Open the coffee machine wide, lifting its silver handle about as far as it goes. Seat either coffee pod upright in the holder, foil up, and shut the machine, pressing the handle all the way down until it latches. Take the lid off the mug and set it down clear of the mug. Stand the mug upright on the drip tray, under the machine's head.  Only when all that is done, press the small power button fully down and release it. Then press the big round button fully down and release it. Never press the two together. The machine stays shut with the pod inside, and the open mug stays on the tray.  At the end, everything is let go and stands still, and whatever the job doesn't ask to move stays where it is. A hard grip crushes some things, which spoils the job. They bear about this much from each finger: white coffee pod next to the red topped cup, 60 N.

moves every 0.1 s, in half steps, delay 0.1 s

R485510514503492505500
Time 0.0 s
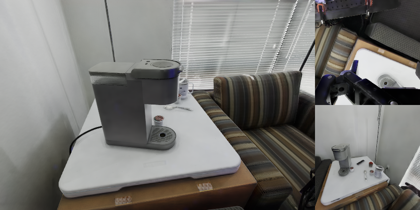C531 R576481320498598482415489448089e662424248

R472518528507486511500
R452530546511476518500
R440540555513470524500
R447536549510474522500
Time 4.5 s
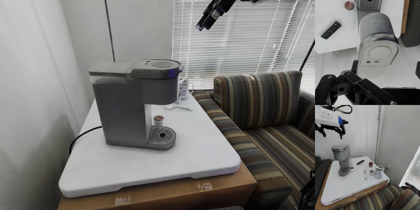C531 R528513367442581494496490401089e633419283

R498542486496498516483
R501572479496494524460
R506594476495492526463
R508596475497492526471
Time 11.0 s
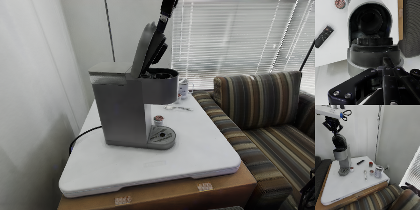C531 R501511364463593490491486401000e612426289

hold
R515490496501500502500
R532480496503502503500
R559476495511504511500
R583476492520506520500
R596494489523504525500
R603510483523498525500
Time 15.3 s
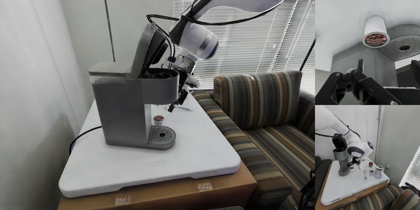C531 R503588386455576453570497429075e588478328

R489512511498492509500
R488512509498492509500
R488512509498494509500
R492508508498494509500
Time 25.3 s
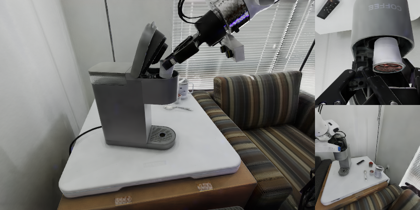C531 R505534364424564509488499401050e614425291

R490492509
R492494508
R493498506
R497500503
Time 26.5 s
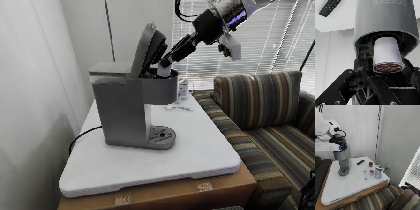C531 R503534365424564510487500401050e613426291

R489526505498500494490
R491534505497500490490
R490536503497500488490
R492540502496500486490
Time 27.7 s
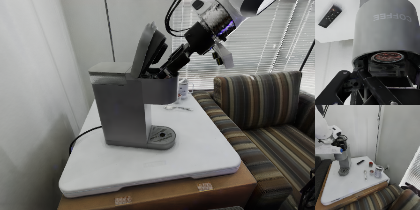C531 R501542366430570510487501401061e607429294

hold
hold
hold
hold
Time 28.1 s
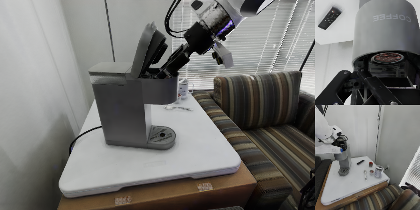C531 R501543365430571509487500401060e607429294

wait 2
R516480500501500504500
R534460497
R556432491
R574408484500498500500
R588386474497498490493
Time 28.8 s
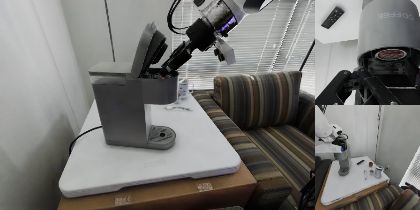C531 R505538368431571511486501401060e611427292

R574406468495498491493
R576402459491498484494
R561436457493498488500
R562442461491498484500
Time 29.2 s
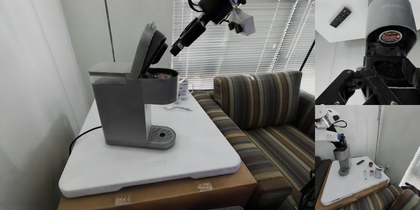C531 R512523368436576511486503401053e621422286

R564444462491498484500
R553460467491498488500
R542476470492498494500
R532492473493498498500
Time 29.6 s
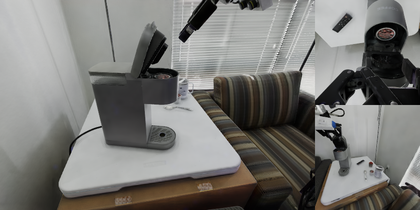C531 R517515366441580511486503401053e628420282

R526504474493498498500
R523506477493496498500
R521504478495496497500
R518498483
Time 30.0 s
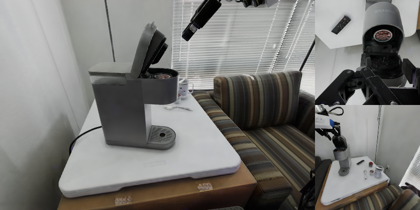C531 R519516365442581509486501401053e630419281

R511496489
R506496492
R503498497
hold
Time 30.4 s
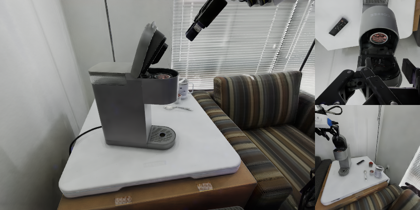C531 R520516363442581508487500401053e631419280

hold
R497502503
R497502503
R497502503
R497502503
R497502503
R497502503
R497502503
R497502503
R497502503
R497502503
R497502503
R497500503
R497498503
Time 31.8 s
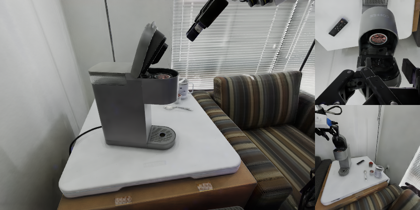C531 R521516363442581508487500401053e631419280

R497498503
R497498503
R497498503
hold
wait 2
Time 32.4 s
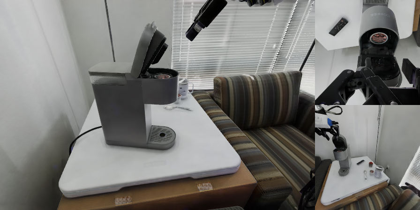C531 R520516363442581508487500401053e631419280

hold
hold
R492480500499500496486
R482460501497500490486
R461428502495500483470
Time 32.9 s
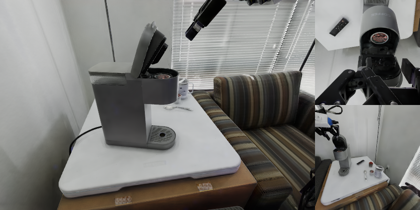C531 R519514363444582508487501401041e631419280

R447406504494500479480
R429412506496502478471
R418432510495502481478
R425462512495502483487
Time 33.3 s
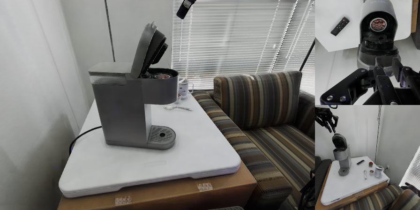C531 R512500363453588507487501401013e628420282

R415486516494500485491
R408500518494500487494
R403502518495500489495
R404506513497498490500
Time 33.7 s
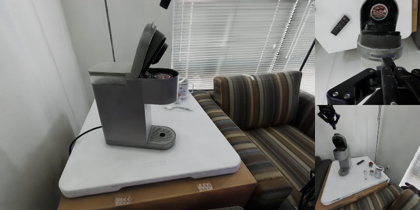C531 R501498366459591507486501401004e620423287

R408508510498498492500
R431522504497498495500
R451536501497498497490
R478540496
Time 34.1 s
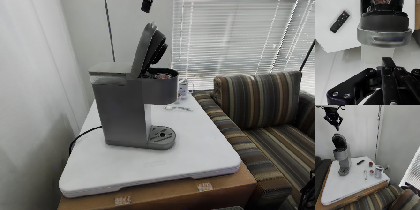C531 R491501368462592506486501401004e611427292

R496538493
R522524488499498498500
R544514486501498496500
R566512482500498494500
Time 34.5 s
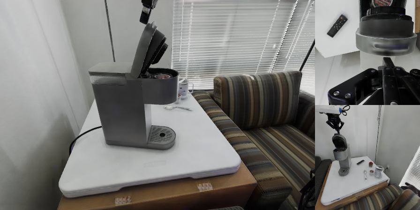C531 R491507368465594504486500401000e610428293

R581512478500498492500
R590518474499498490500
R594524471499498488500
R575518472497496490500
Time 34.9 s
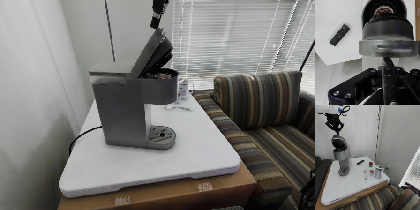C531 R500511368470595505485500401000e612426292

R563522471498496492500
R552524471498496492500
R547526473498494492500
R541522477498496494500
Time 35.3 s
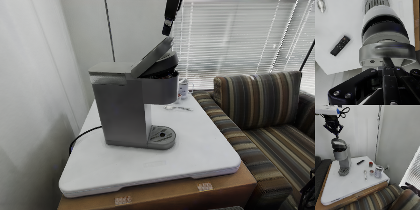C531 R507515367474596504485500401000e615425291

R536518478499496496500
R530514480
R526512481
R524510483
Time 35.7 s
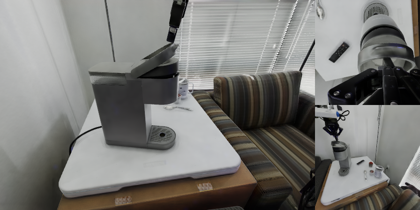C531 R509519366477597503485499401000e615425291

R523512486
R521512486
R519506487
R517500485502494501500
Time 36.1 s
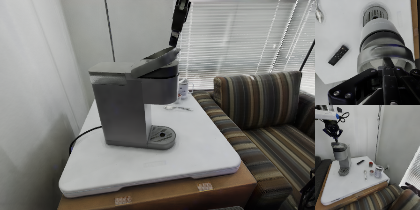C531 R511521366477597503484499401000e615425291

R513496486502494501500
R513494486503494503500
R513494486503494503500
R513494486501494504500
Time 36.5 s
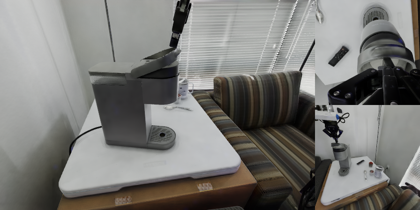C531 R511521366477597503485500401000e616425290

R511494487
R508494490
R502496493
R497500497
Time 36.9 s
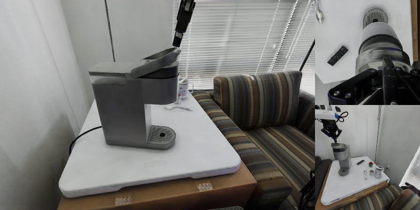C531 R513520364477597504487501401000e617424289

R493502498
R494502500
R494502500
R494502502
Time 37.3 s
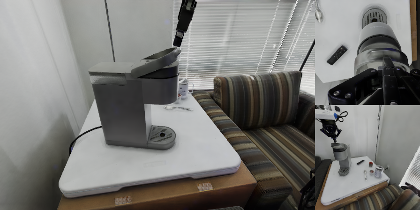C531 R513520364476597503487500401000e618424289

R494502502
R495502503
R495502503
R495502503
R495502503
R495502503
R495502503
R497500503
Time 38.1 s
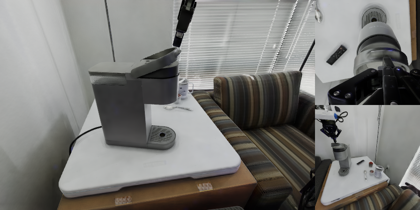C531 R513521364476597503487500401000e618424289

R497498503
hold
hold
hold
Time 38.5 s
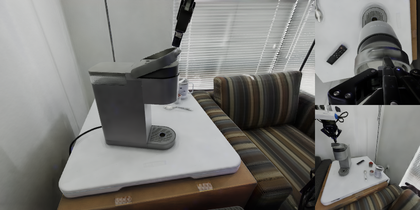C531 R512521364476597503487500401000e617424289

hold
R510510497
R515520496
R522530496
R528538495
R529544494
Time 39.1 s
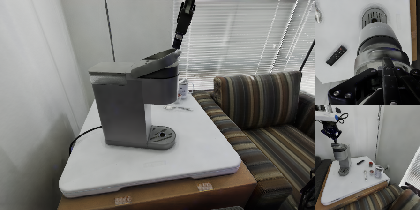C531 R513523364476597502487499401000e617424290

R529548494
R529554492
R531564494
R529564492
